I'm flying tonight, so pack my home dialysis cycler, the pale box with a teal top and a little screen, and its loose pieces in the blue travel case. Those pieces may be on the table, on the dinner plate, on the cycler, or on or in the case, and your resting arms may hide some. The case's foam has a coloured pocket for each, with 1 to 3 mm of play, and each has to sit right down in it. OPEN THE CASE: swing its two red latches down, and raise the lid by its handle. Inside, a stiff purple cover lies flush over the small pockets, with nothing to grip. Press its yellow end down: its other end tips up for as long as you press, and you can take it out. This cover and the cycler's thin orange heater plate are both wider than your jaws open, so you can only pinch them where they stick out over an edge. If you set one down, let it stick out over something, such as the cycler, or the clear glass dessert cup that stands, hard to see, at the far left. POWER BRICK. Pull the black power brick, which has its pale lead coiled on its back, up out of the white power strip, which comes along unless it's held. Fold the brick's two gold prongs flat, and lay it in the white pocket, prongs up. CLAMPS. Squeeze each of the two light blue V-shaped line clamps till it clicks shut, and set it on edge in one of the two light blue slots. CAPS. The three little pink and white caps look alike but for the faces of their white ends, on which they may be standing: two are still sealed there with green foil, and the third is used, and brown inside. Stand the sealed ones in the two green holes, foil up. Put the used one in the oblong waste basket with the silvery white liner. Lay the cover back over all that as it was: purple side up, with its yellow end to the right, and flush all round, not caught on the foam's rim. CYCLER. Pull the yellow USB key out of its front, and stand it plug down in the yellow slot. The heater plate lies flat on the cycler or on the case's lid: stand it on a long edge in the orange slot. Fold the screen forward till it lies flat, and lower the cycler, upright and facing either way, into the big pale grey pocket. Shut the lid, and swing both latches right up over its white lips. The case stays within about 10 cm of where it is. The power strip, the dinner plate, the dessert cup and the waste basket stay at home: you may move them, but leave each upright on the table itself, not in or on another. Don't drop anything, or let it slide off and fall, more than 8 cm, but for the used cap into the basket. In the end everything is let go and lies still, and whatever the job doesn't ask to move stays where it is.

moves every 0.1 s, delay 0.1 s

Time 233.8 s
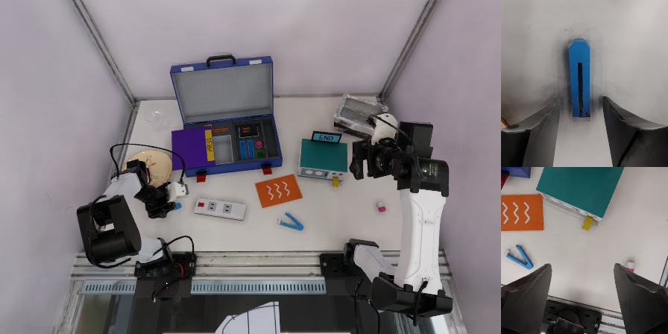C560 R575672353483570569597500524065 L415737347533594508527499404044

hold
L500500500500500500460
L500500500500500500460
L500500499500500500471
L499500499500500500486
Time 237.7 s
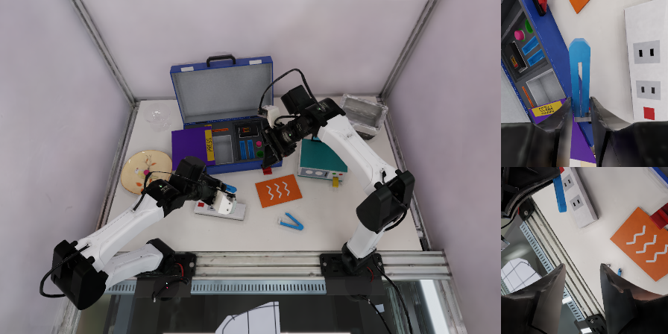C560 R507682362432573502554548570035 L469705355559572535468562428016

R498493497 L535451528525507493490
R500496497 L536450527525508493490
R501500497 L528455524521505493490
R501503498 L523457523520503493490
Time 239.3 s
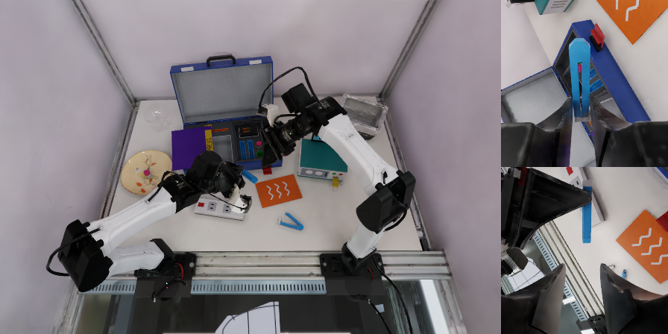C560 R506679361429571501551550570035 L487695361571559539457580458016

R501502501 L508469513511498494490
R501502501 L507470513510498494490
R501502501 L506472512509498494490
L504479510507498495490
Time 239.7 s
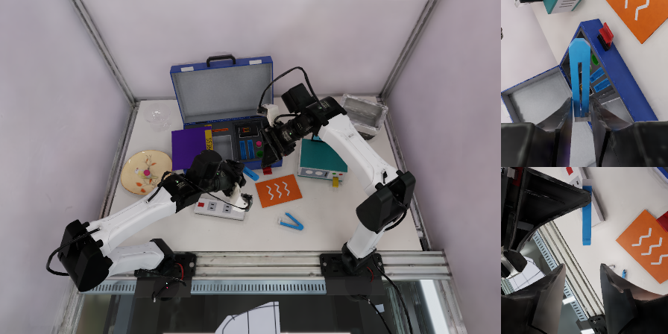C560 R506679361429571501551550570035 L489691362572555541459583461016

L502488506504499497490
L500496502
hold
hold
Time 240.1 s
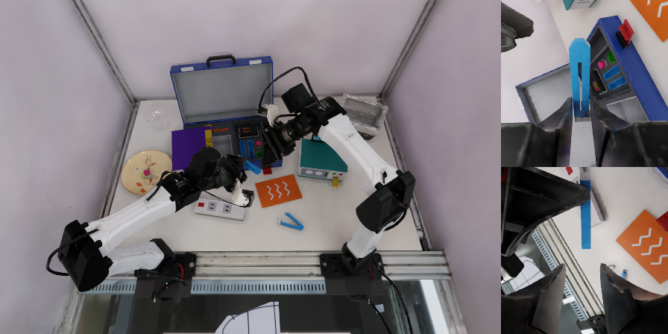C560 R506679361429571500551550570035 L490687364574550545462586465016

hold
R494508501
R488514502
R486515503
R483512504
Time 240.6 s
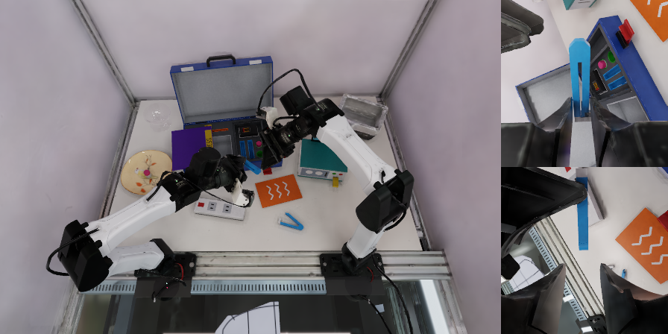C560 R505683360430572499551550570035 L490687364574550545462586465016

R484508506502501502500
R485506506502502503500
R486505505502502503500
R489502505502502502500
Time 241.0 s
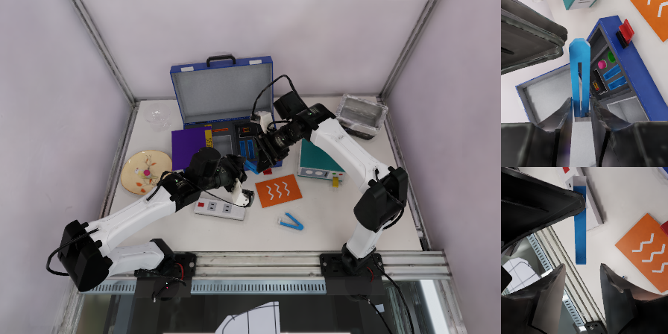C560 R502687361430572498550550571035 L490687364574550545462586465016

R489500504502502502500
R488500504501502502500
R488502503501502502500
R488504502
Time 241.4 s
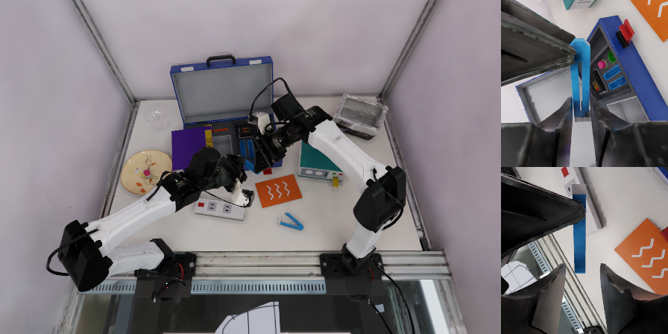C560 R500688361430571499549549572035 L490687364574550545463586465016

R491503502
R492499503
R494497504
R495496503
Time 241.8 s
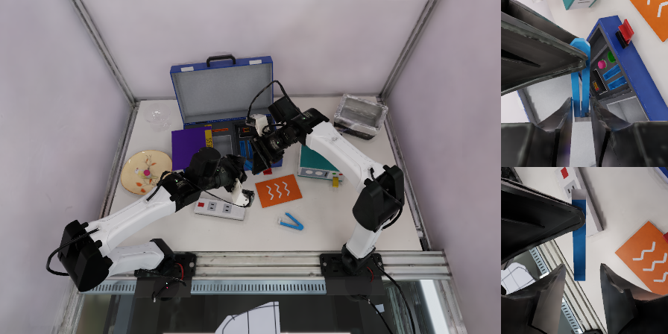C560 R498690361430571499549549572035 L490687364574551545462586465016

R495496503
R495496502
R496497502
R496497501
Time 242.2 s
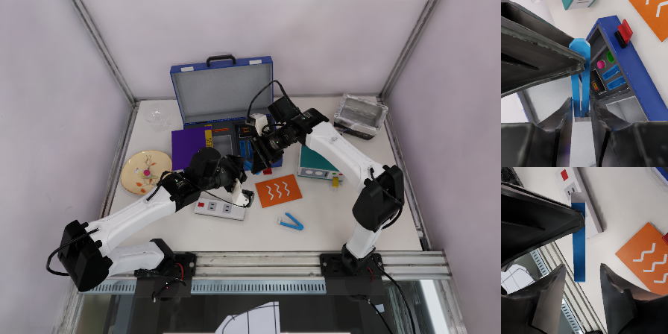C560 R498690361430571500550550571035 L490687364574551545462586465016

R498498501
R499498501
hold
hold
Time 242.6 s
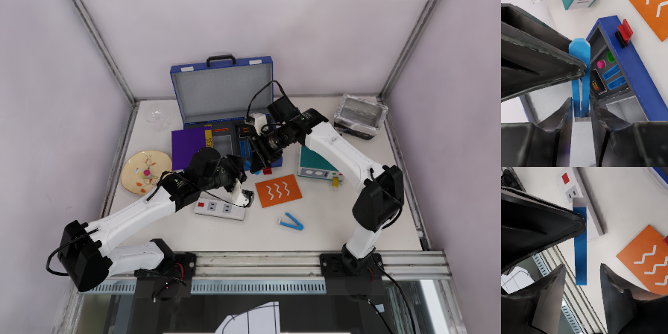C560 R497689362429571501550550571035 L490687364574551545462586465016

R500499500500500500465
R500499500500500500465
R500499500500500500479
R502500502501500499489
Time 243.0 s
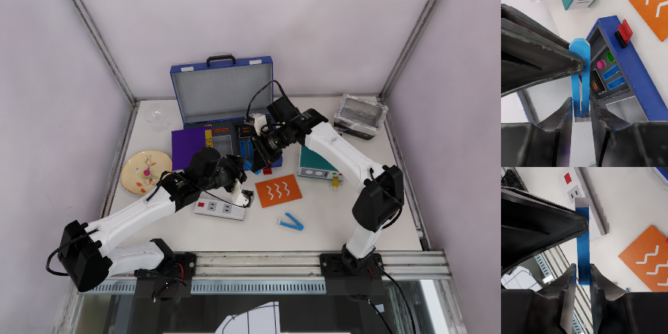C560 R497689361429570500550551570011 L490687364574551544462586465016

R501500502501500499489
R501500502501500499489
R501499502
R501499502
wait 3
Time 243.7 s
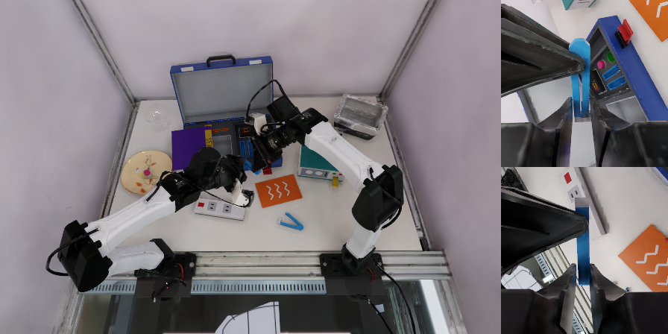C560 R497689361429570500550551570011 L490687364574551545462586465016

hold
L500501500500500501528
L500501500500500501528
L500501500500500501525
R499499498
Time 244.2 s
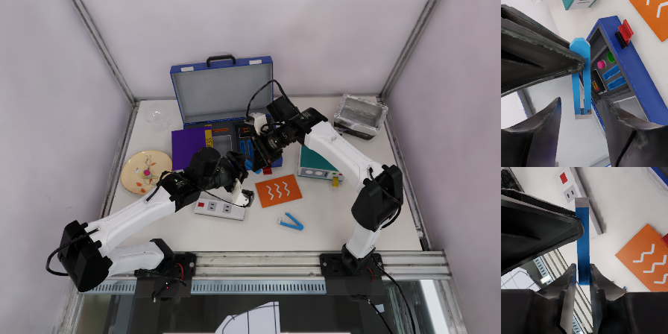C560 R497690362430572501551549570011 L490687364574551544462586465042

R499497497
R499497497
R499497498 L499502501
R505492498 L489497496
